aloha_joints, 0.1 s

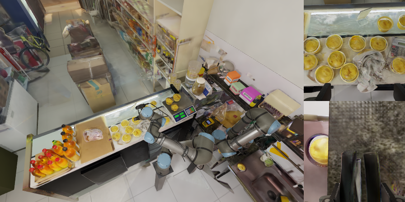R joints -184 -126 -153 15 82 -192, -192 -605 -123, -13 -7 -99, 99 11 -13, 59. L joints -46 -54 -111 -85 73 40, 373 364 425, 48 1 -88, 1 -100 -1, 88. Camera -321 567 1529, 58 -26 -77, -41 -91 0
[-0.805, -0.938, -1.930, -1.475, 1.269, 0.692, 1.00, -3.219, -2.201, -2.666, 0.261, 1.438, -3.347, 0.67]

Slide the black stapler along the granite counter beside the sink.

[-0.805, -0.938, -1.930, -1.475, 1.269, 0.692, 1.00, -3.220, -2.265, -2.657, 0.316, 1.439, -3.348, 0.34]
